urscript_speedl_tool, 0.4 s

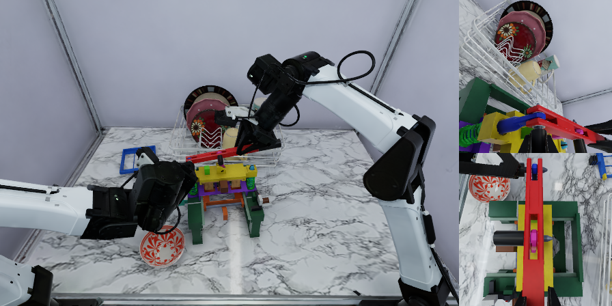R 34 398 491, -55 83 -7, -14 0 99, 16. L -93 421 443, 24 23 94, 53 -84 7, 13. Camera 652, 1 64 77, 100 -2 0

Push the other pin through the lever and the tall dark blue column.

speedl(in_tool([0.000, 0.000, 0.000, 0.00, 0.00, 0.00]), a=5) # right
rq_move(255) # right
speedl(in_tool([-0.014, 0.004, 0.003, -0.01, -0.08, 0.01]), a=5) # left
rq_move(255) # left
